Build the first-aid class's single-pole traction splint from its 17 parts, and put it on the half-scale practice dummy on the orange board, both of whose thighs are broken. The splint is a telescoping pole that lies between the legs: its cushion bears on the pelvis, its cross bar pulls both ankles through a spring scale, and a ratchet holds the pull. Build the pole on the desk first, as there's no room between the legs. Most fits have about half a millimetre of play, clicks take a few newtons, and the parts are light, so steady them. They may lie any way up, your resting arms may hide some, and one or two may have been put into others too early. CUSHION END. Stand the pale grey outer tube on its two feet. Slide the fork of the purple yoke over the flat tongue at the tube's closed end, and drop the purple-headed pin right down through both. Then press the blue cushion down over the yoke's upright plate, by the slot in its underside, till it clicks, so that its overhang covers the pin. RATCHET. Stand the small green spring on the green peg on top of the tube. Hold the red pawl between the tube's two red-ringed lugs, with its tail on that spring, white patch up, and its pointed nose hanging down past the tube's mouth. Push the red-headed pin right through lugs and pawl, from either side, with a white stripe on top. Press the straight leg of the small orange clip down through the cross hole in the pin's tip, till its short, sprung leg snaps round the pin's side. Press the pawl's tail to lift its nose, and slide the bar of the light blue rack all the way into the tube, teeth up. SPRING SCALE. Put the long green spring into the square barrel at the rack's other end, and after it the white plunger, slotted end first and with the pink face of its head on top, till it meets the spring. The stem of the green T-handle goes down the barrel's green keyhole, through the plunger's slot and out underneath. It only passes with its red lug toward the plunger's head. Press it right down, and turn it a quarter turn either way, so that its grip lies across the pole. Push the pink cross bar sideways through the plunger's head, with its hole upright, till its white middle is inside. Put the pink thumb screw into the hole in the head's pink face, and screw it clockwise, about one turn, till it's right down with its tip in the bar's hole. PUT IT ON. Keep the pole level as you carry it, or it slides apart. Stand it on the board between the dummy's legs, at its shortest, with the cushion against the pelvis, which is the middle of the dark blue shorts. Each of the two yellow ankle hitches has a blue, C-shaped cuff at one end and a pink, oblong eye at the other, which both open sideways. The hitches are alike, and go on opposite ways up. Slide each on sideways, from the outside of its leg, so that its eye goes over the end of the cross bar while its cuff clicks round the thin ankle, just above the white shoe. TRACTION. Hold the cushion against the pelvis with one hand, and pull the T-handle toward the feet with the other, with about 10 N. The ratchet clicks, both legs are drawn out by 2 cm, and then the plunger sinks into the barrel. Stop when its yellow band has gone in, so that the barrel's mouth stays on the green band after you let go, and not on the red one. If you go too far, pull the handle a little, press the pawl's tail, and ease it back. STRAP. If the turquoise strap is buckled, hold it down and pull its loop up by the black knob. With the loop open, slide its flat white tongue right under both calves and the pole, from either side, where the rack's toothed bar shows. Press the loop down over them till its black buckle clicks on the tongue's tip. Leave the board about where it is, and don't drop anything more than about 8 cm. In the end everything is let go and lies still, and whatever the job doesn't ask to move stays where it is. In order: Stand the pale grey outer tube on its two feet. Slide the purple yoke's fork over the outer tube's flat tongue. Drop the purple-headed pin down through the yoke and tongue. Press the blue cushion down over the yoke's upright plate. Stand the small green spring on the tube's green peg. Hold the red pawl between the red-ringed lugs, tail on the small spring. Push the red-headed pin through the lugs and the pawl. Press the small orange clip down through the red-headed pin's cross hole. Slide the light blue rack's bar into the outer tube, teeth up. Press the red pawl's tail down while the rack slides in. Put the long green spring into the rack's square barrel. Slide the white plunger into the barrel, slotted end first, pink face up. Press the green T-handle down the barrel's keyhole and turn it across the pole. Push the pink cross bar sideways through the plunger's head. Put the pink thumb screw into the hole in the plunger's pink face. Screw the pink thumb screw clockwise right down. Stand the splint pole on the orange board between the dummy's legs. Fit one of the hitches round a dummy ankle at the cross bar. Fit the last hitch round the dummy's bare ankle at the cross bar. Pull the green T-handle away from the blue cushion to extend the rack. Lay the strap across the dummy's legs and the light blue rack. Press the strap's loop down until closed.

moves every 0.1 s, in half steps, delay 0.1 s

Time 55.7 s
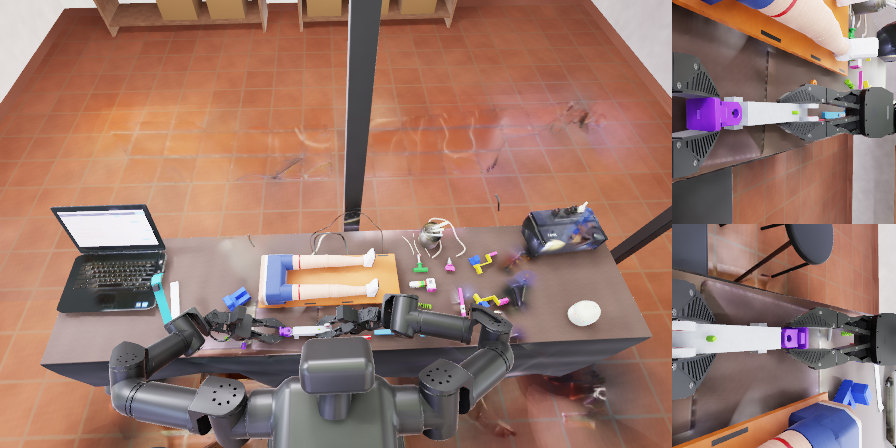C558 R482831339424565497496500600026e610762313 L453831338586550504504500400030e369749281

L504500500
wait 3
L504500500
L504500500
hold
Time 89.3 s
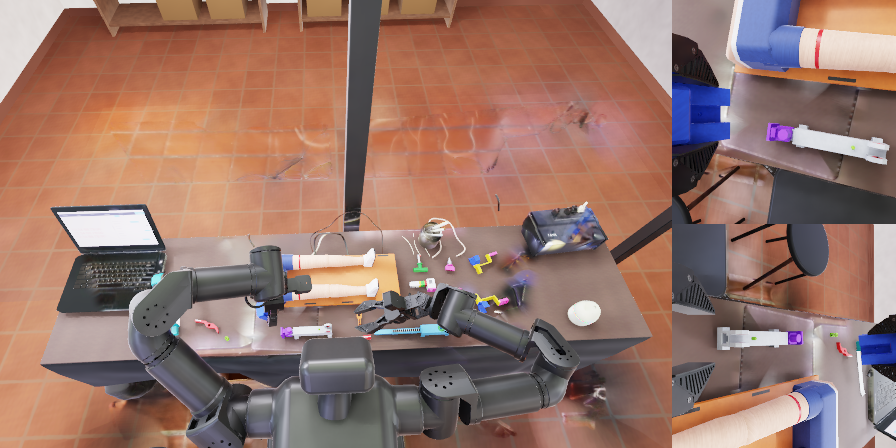C558 R515804341424565497496499600047e630735290 L445789342479598503519508402052e406681307

hold
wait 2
L500512502498500504490e509506515
L500544506495500512490e537522550
L504584502491500524490e571548590
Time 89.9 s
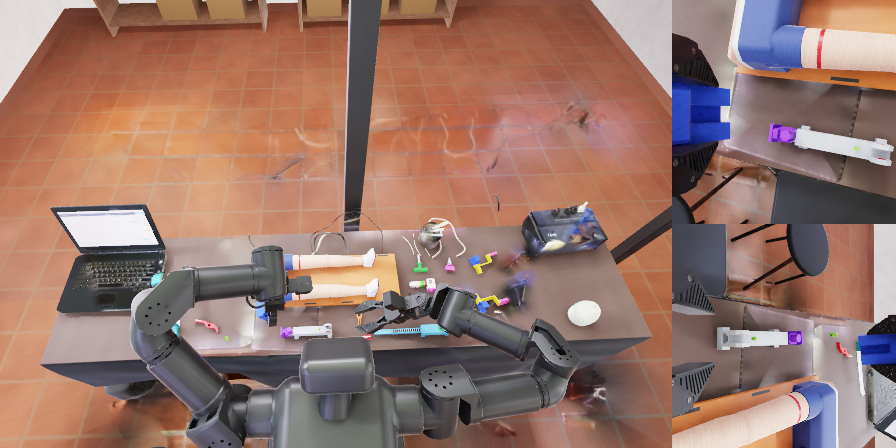C558 R515804341424565497496499600047e630735290 L445792343475597503518508402052e411684312

L511612489486504529490e596578611
L525622475482512527490e602600606
L530606466485514521490e590600581
L526572469489510513490e561572549
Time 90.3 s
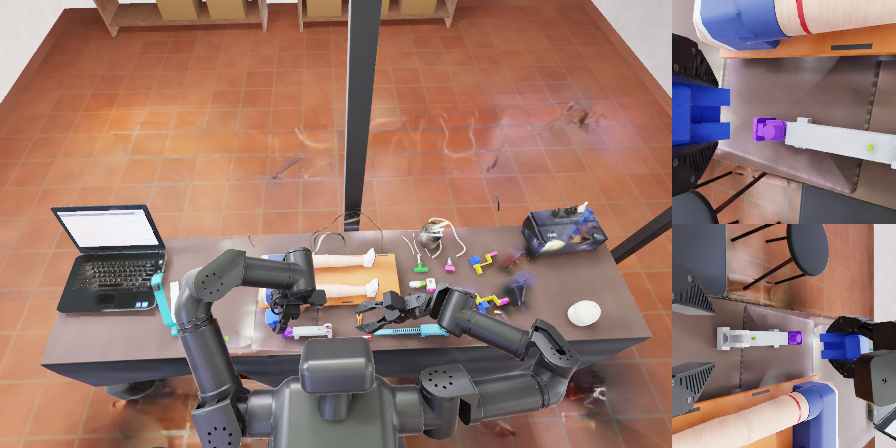C558 R515804341424565497496499600047e630735290 L448814339457590498511503401052e425697328

L513532487494504506490e527534520
L504508498
hold
hold
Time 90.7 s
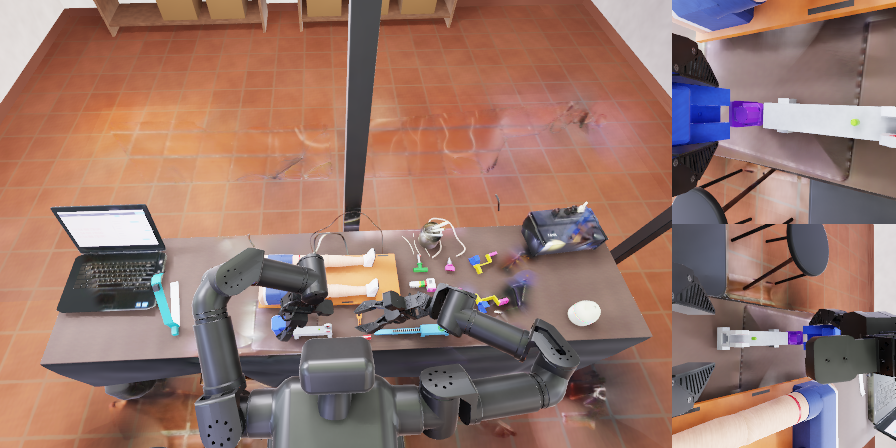C558 R515804341424565497496499600047e630735290 L450818338454589496509500400052e431703333

hold
L500504500
L500506500
L500506500
L500506500500500498490e506486494
L500508502e506484494
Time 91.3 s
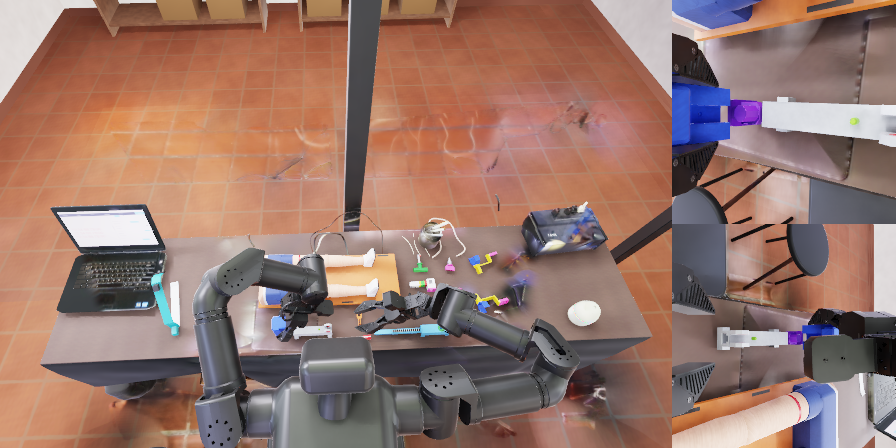C558 R515804341424565497496499600047e630735290 L450819338455589496509500400052e431703333

L496504502
L498506500500500498490
L498506500
L498506498
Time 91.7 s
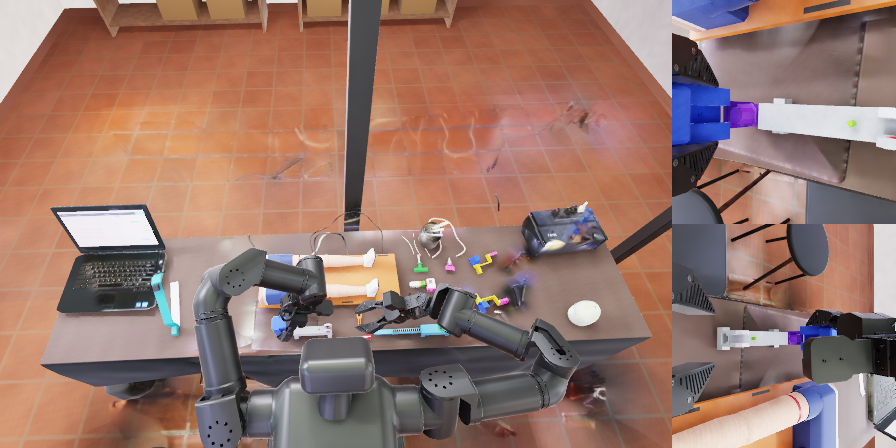C558 R515804341424565497496499600047e630735290 L450820338456590496509500400052e432702332

L500508496
L500508498
L500508500
L500508500
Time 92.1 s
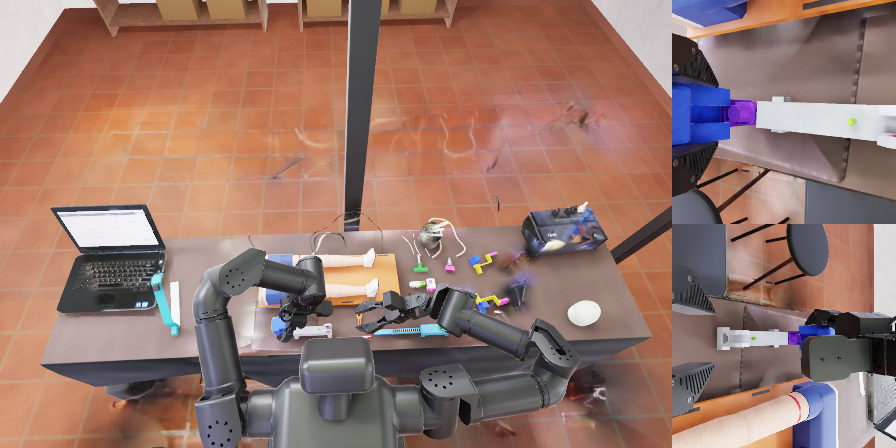C558 R515804341424565497496499600047e630735290 L450821338456590496509500400052e431703333

L500508502
L500508500
L500508500
L500504500
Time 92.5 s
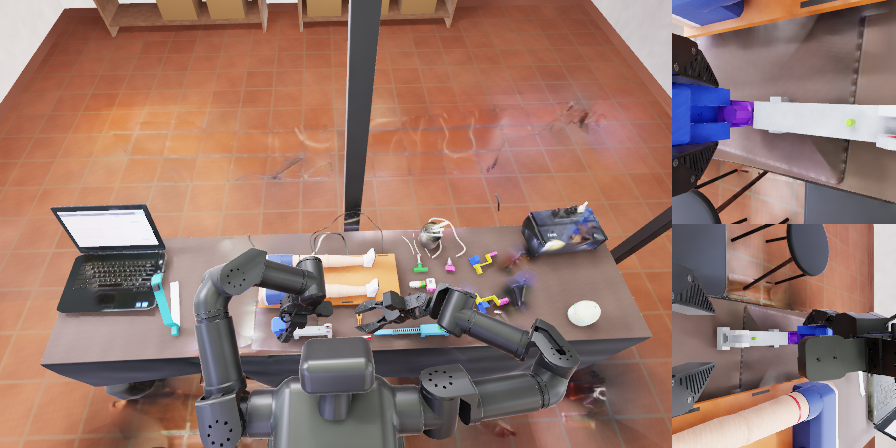C558 R515804341424565497496499600047e630735290 L450822338456590496509500400052e432704333

hold
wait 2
L500508502
L500514502
L500516500
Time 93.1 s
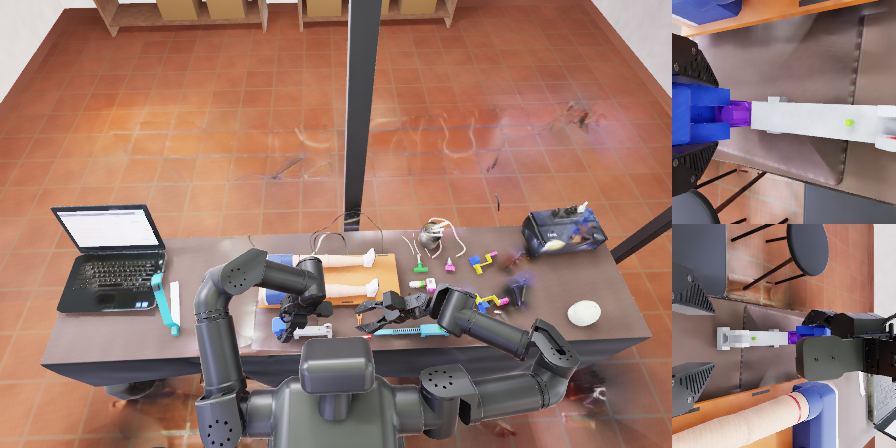C558 R515804341424565497496499600047e630735290 L450823338456590496509500400052e432704333

L500512500
L500512500
L500510500
L500508500
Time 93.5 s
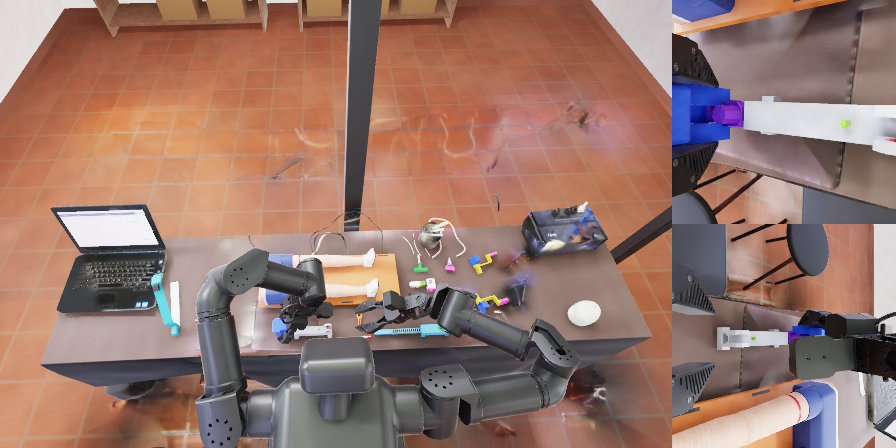C558 R515804341424565497496499600047e630735290 L450826338456590496509500400052e432706334

L500508500
L500508500
L500508500
L500508500
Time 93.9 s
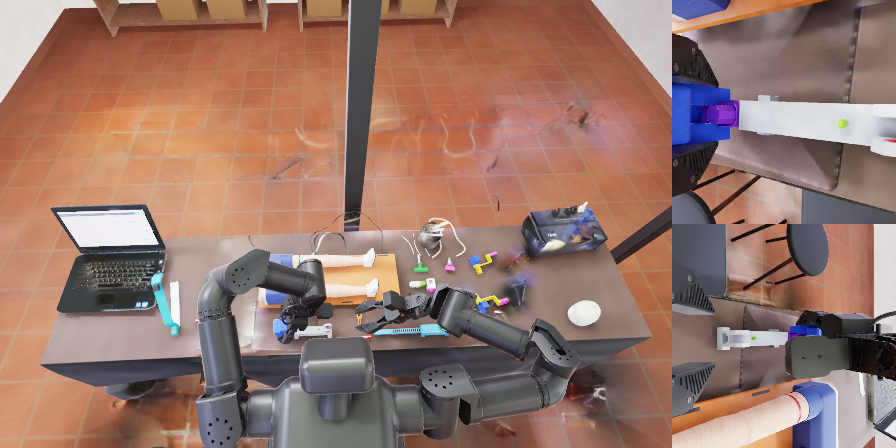C558 R515804341424565497496499600047e630735290 L450827338456590496509500400052e433707334

L500508500
L502506500
L502506500
L502508500
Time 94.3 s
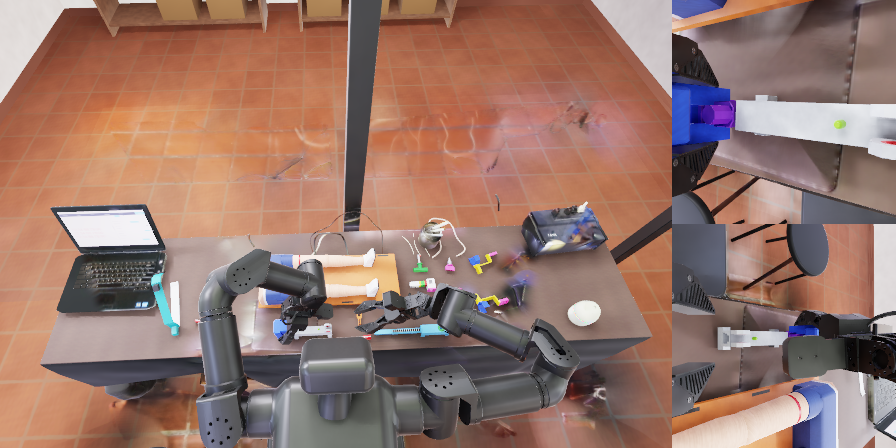C558 R515804341424565497496499600047e630735290 L450828338456590496509500400052e433708335

L500508500
L500508500
L500508500
L500508500
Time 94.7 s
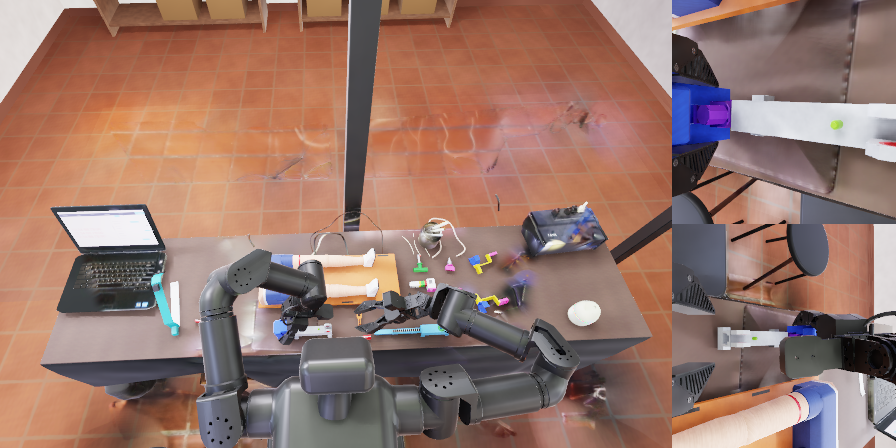C558 R515804341424565497496499600047e630735290 L450829338456590496509500400052e433708335

L500506500
L502504500
Le494510502
Le492510502
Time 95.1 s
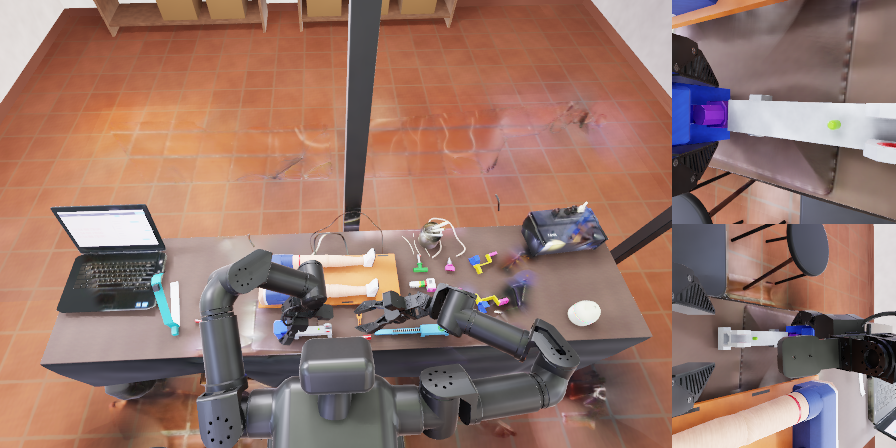C558 R515804341424565497496499600047e630735290 L450830338456590496509500400052e433709335

hold
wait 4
L500502500
L500504500500500502490
L500506500
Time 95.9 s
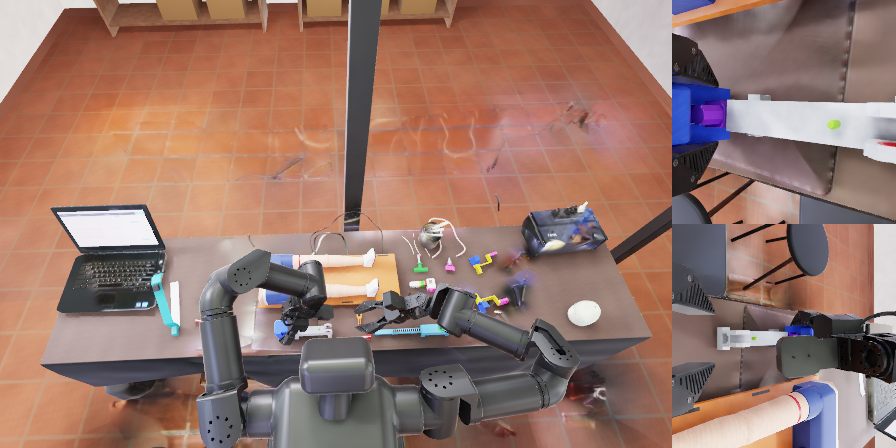C558 R515804341424565497496499600047e630735290 L450830338456590496509500400052e433710335

L500506500500502504490
L500506500
L500506500500500504490
L498506500
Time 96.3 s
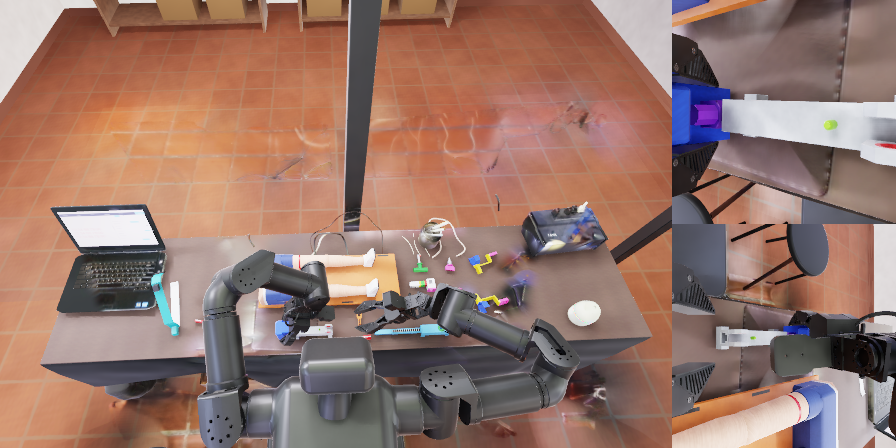C558 R515804341424565497496499600047e630735290 L451831338454589496509500400052e436711336

L500506500502500504490
L500506500
L500504500499500512490e536520506
L502502500497500522490e558534507
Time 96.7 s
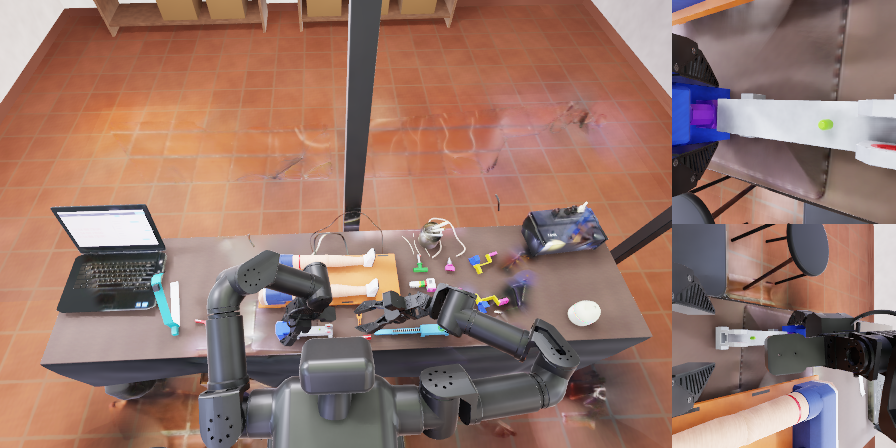C558 R515804341424565497496499600047e630735290 L451832337450587496509501400052e439713336

L504502500497502514490
L504504502
L504506500
L504506500
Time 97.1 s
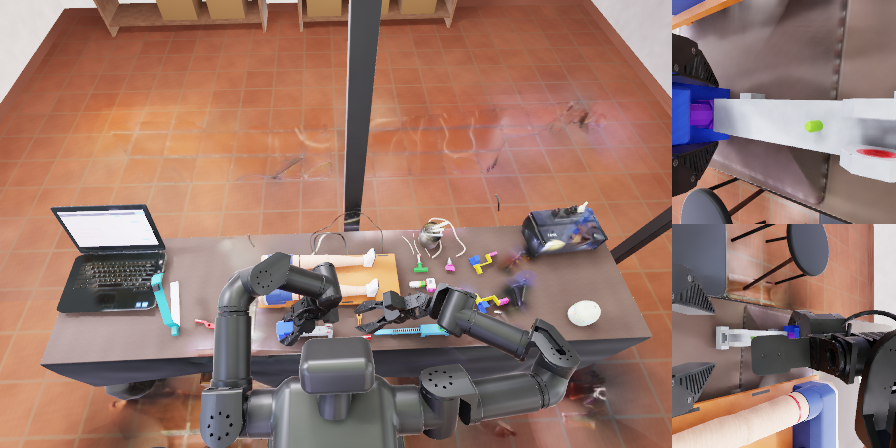C558 R515804341424565497496499600047e630735290 L450832337444583495509500400052e444716337

L504504502
L504504502
L504504500
L504506500
L504506500502500500514
L504504500502500500509
L500502500500500500507
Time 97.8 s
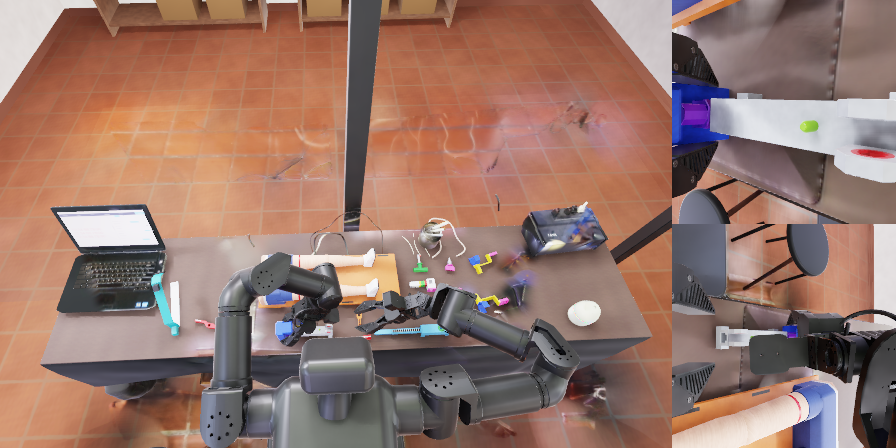C558 R515804341424565497496499600047e630735290 L451832337445583496508500400059e444716337

hold
hold
hold
hold
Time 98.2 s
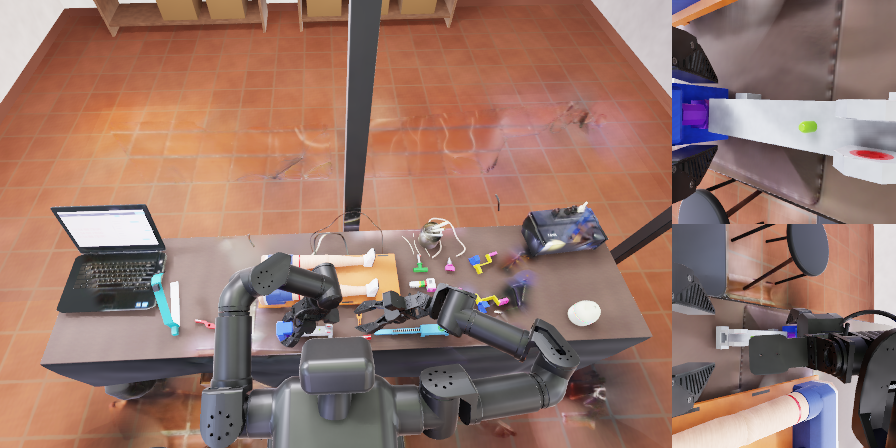C558 R515804341424565497496499600047e630735290 L451832337445583495509500400060e445716337

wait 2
L508484502
L516470503
L530448506
L536436506
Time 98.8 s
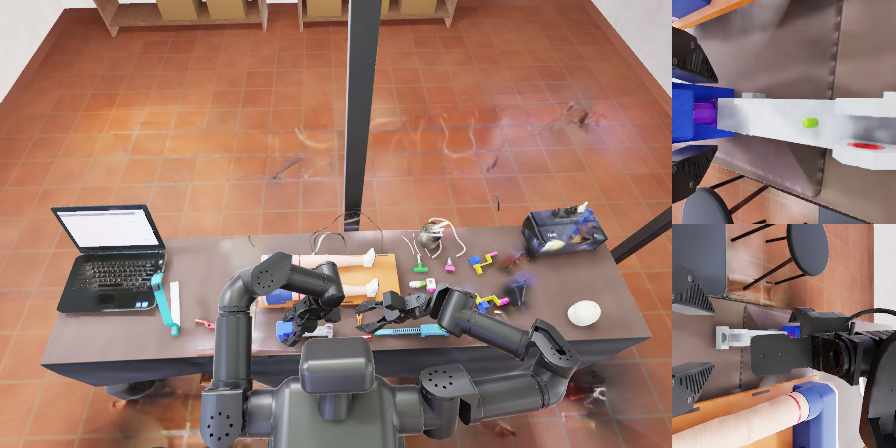C558 R515804341424565497496499600047e630735290 L453827337444583495509500400060e445715337

L526458509
L512486507
hold
hold
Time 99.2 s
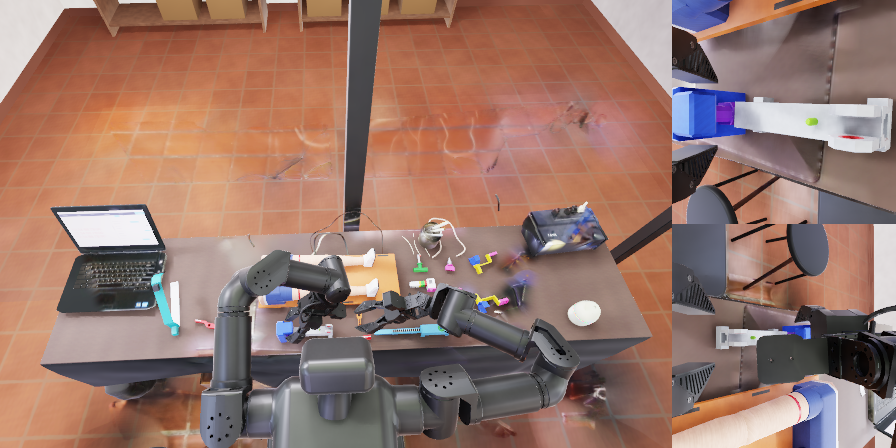C558 R515804341424565497496499600047e630735290 L457821338445583496508500400060e443711336

hold
L502464494492500492500
L505430488485500485500
L509412488485502481500
L509412486485504481500
L504448492491502489500e465458480
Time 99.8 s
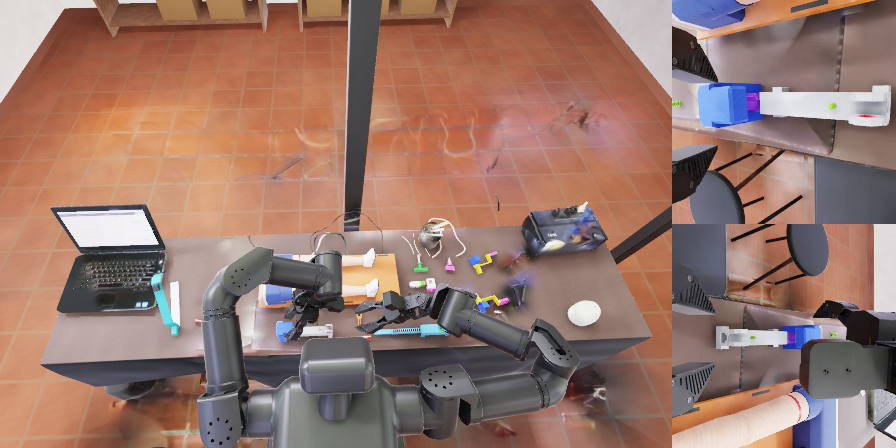C558 R515804341424565497496499600047e630735290 L458806336455588485508488401060e436704333

L502484496e493480490
hold
hold
hold
